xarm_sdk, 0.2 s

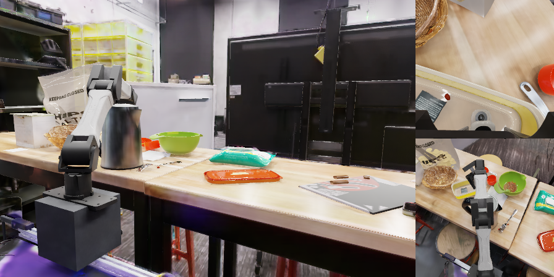R 502 310 41, 35 52 -78, 89 -44 11, 49. Camera -469 -600 252, 88 45 -14, 46 -89 2
arm.set_servo_cartesian([502.2, 310.4, 40.7, 171.9, -38.0, 68.9])
arm.set_gripper_position(563)

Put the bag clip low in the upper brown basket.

arm.set_servo_cartesian([505.4, 322.0, 38.8, 170.7, -38.9, 70.6])
